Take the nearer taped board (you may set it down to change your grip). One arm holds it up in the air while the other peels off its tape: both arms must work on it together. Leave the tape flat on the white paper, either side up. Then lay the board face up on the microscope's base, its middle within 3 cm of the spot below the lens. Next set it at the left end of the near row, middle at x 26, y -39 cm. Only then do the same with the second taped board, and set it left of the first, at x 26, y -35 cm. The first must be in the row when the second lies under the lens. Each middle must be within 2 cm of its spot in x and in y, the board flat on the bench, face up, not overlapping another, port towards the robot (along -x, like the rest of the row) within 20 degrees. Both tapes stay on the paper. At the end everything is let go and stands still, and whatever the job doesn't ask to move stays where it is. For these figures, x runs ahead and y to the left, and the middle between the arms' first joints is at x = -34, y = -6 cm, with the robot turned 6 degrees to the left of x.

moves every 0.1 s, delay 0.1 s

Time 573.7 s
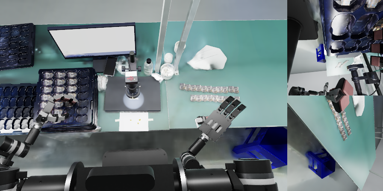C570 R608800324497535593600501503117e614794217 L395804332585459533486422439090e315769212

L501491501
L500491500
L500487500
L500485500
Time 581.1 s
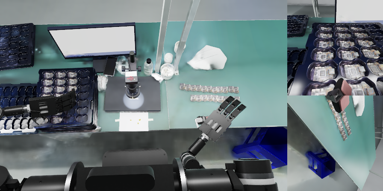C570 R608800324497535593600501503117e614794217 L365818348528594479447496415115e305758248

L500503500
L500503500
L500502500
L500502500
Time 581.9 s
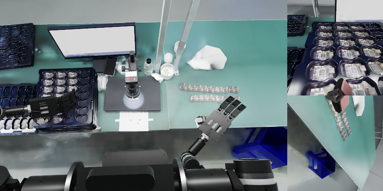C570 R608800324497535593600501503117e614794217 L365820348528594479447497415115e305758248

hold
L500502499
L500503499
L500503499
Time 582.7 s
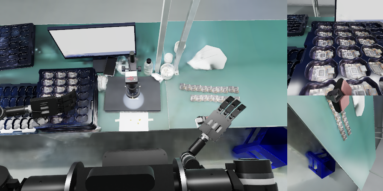C570 R608800324497535593600501503117e614794217 L365821348528594479447497415115e306759249

L500502499
L499501498
L499501498
L500502499
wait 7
L498501498
L498501498
L498501497
L498501497
L498502498
L499502498
hold
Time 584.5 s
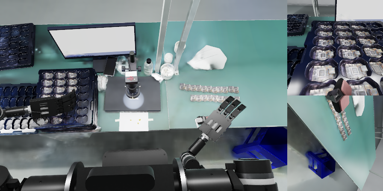C570 R608800324497535593600501503117e614794217 L364821348528594479447497415115e305759248

hold
hold
L500500499
hold
hold
L499500499
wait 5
L498501499
L498500499
L498499500
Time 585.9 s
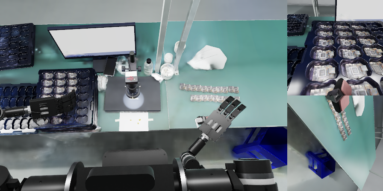C570 R608800324497535593600501503117e614794217 L364821347528594479447497415115e305758248

L498499500
L499498499
L499498499
L498498500
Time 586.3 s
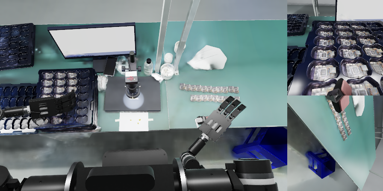C570 R608800324497535593600501503117e614794217 L364820347528594479447496415115e305758248

L498497500
L499496500
L499497501
L499499501
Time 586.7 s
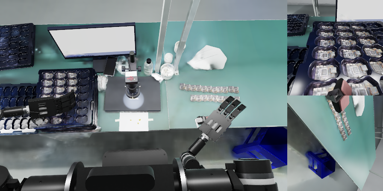C570 R608800324497535593600501503117e614794217 L363819347528594478447496415115e304758247

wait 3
L500498500
L499496500
L498496500
L498496500
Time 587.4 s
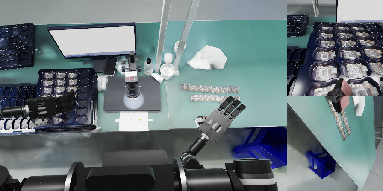C570 R608800324497535593600501503117e614794217 L363818347528594478447496415115e304757247

L498496500
L498496500
L497496500
L497496500
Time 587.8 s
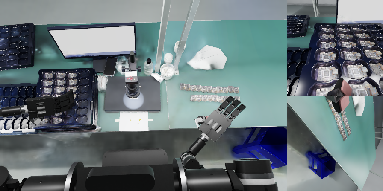C570 R608800324497535593600501503117e614794217 L362817347528594478447496415115e304756247

L498496500
L498496500
L498498500
hold
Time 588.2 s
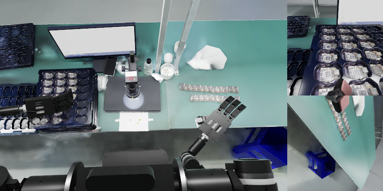C570 R608800324497535593600501503117e614794217 L361815347528594478447496415115e303756247

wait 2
L503502500
L505503500
L505504499
L505504499
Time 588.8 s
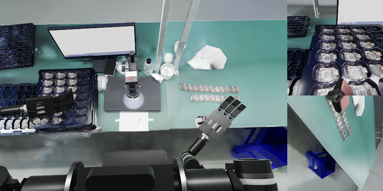C570 R608800324497535593600501503117e614794217 L362816347528594479447496415115e303756247

L504503500
L503504500
L502505500
L501504499
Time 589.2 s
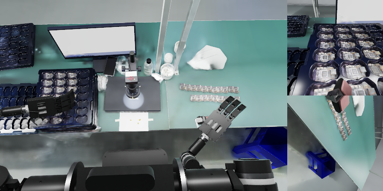C570 R608800324497535593600501503117e614794217 L363817347528594479447496415115e304757247

L501503499
L502504500
L501503500
L500502500
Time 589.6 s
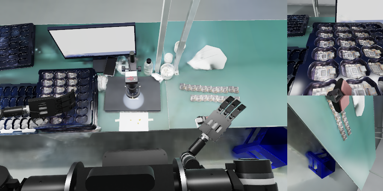C570 R608800324497535593600501503117e614794217 L364818347528594479447496415115e304757247

L500503500
L501503499
L501503499
L500503500
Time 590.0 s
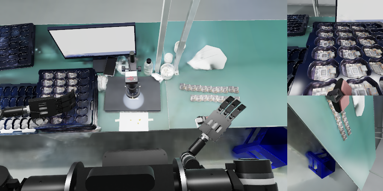C570 R608800324497535593600501503117e614794217 L364819347528594479447496415115e305758247

L500503500
L500502499
L500503499
L500503499
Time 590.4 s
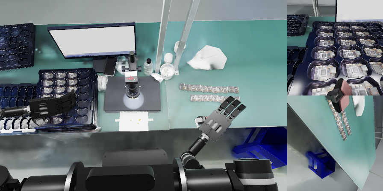C570 R608800324497535593600501503117e614794217 L364820347528594479447497415115e305758247

L501502499
L501503499
L500504499
L500503499
hold
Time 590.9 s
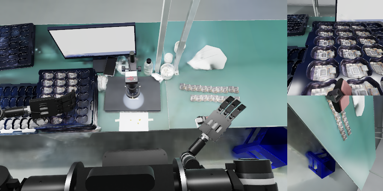C570 R608800324497535593600501503117e614794217 L364821348528594479447497415115e305758248

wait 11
L499502499
L499502499
L499502499
L498502499
L498501499
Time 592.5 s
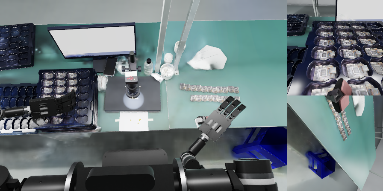C570 R608800324497535593600501503117e614794217 L364821348528594479447497415115e305758248

L498501499
L498500498
L498499498
L498499499
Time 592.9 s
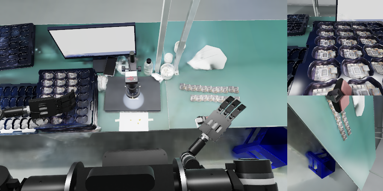C570 R608800324497535593600501503117e614794217 L363821347528594479447497415115e305758248

L499498499
L499497499
L498497500
L498497500
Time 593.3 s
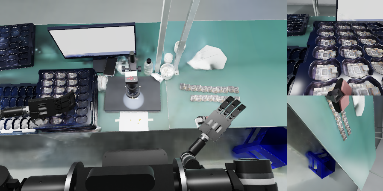C570 R608800324497535593600501503117e614794217 L362820347528594478447496415115e305758247

L498497500
L498497500
L498496500
L498496500
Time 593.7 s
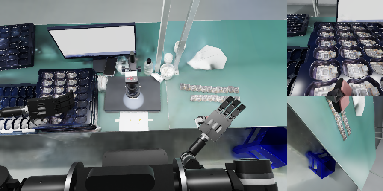C570 R608800324497535593600501503117e614794217 L362819347528594478447496415115e304757247

L497496500
L497496500
L497496500
L497496500
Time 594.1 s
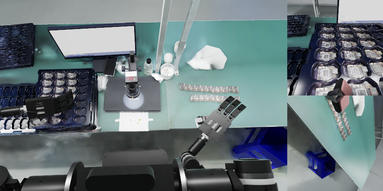C570 R608800324497535593600501503117e614794217 L361817347528594478447496415115e303756247

L497496500
L497496500
L497496500
L498498500
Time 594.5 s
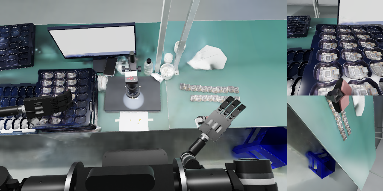C570 R608800324497535593600501503117e614794217 L359815347528594478447496415115e303756246

hold
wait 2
L497497500
L495494500
L494494500
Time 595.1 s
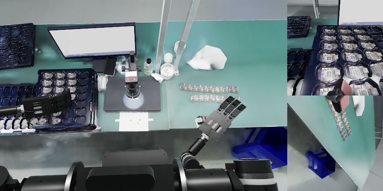C570 R608800324497535593600501503117e614794217 L358814347528594478447496415115e302755246

L493495500
L492495500
L492495500
L492495501
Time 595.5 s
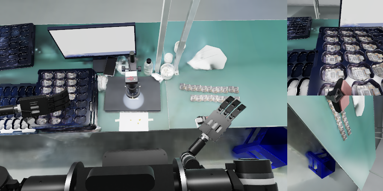C570 R608800324497535593600501503117e614794217 L355811346528594478447496415115e302754246

L493495501
L493496500
L493497500
L493497500
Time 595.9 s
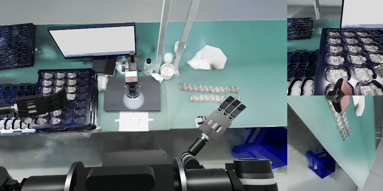C570 R608800324497535593600501503117e614794217 L352810346528594479447496415115e301753246

L493497500
L493497500
L493498500
L492498500
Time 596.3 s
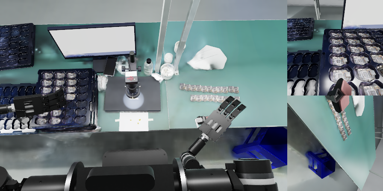C570 R608800324497535593600501503117e614794217 L349808346528594479447496415115e300752246

L492498500
L493499500
L493499500
L493499500
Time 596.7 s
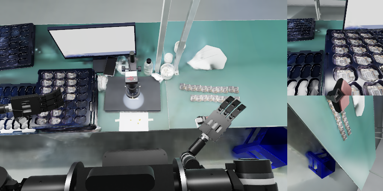C570 R608800324497535593600501503117e614794217 L346808346528594478447496415115e300751245

L493499500
L496496500
L499494500
L500490500
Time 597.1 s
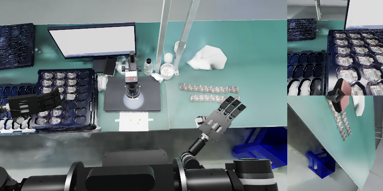C570 R608800324497535593600501503117e614794217 L344806346528594478447496415115e300751245

L500487500
L500490500
L500490500
L500487500
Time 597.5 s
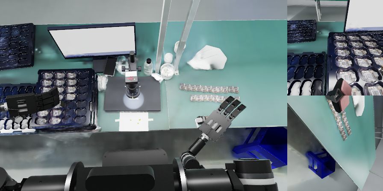C570 R608800324497535593600501503117e614794217 L344802346528594478447496415115e299749245

L500486501
L500490501
L500496500
hold
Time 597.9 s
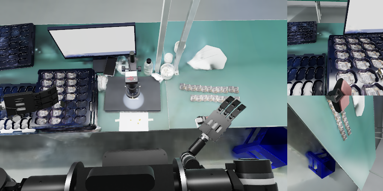C570 R608800324497535593600501503117e614794217 L344797346528594478447496415115e298748244

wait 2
L505502501501493496500
L509504502502486492500
L509507499502484491490
L509507499502484492490
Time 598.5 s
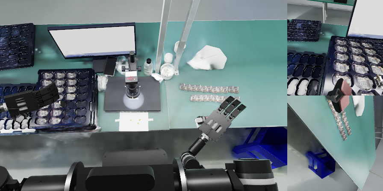C570 R608800324497535593600501503117e614794217 L346798347538591486460503408110e297748238

L510506499501484492496
L510506500501484492494
L510506500502484492495
L510506499502485492494
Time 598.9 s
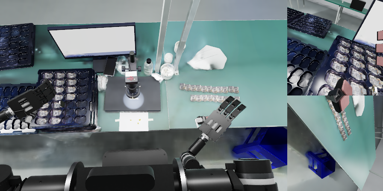C570 R608800324497535593600501503117e614794217 L350799349551586501485510402096e297749227

L511506499501485491495
L511506500501484491494
L511506500501484491495
L512506500501484491494
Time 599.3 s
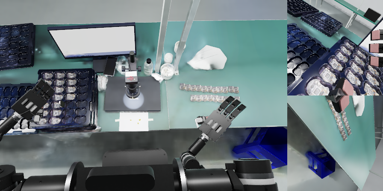C570 R608800324497535593600501503117e614794217 L354801350559579518511514402084e300753220

L512507500501485491496
L512506500502485491493
L513506500499484491496
L513506500495484491494
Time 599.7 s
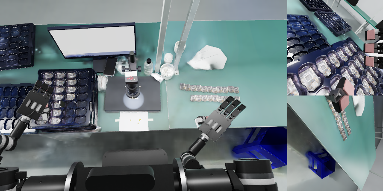C570 R608800324497535593600501503117e614794217 L358803351562571535536514408072e311765215

L512503501495485492495
L512503502495484492495
L512503502495484492496
L513503503496485492494
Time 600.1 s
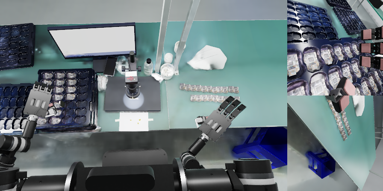C570 R608800324497535593600501503117e614794217 L362805351560566545560501420060e321775216

L513503503496484492495
L513503502495485492494e532521516
L512503503495485492496e532519520
L511501504496485493493
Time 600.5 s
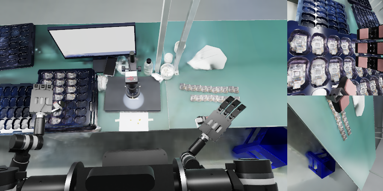C570 R608800324497535593600501503117e614794217 L367807352555563555577487437048e336785221

L509500502498491495500
L509500502498493496494
L507503502497489495495e524508516
L508502503498490495500e521507517
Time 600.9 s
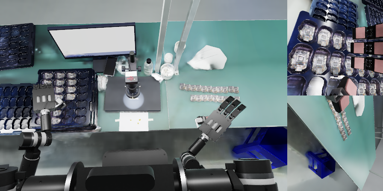C570 R608800324497535593600501503117e614794217 L370808353550561561585478452039e349791227

L507500503498492496494
L507501502497491495495
L506501502497492496500
L506501502498493497500
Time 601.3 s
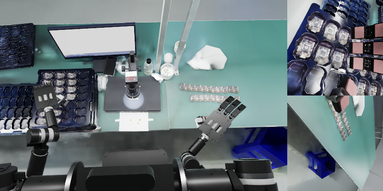C570 R608800324497535593600501503117e614794217 L372809354545561565589471465033e358794234

L504502501499496498500
L502503500e495499503
L500504500e491499502
L499503501
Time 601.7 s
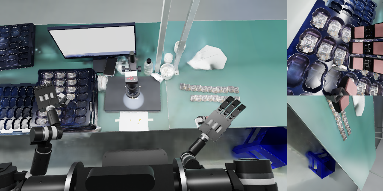C570 R608800324497535593600501503117e614794217 L373810354544560567590468470033e362794236

L500503500
L500502500
L500502500
L500503500
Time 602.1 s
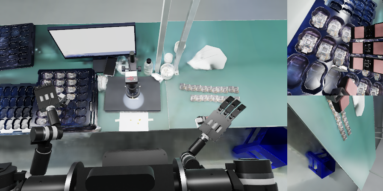C570 R608800324497535593600501503117e614794217 L373811355544560567590468470033e361794236

L500503500
L500503499
L500503499
L500502500
